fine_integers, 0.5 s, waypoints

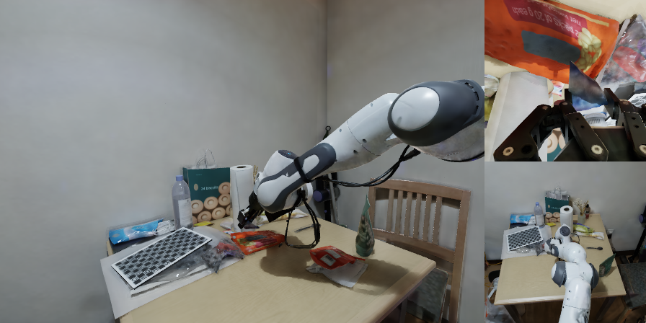R 875 -32 101, 57 11 -81, -19 98 0, 45. Camera 170 464 474, 81 -57 -15, -58 -81 -5
87494,-3167,10065,-2422,25124,818,4490

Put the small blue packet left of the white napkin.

73974,-2371,9006,-1453,25555,429,4421
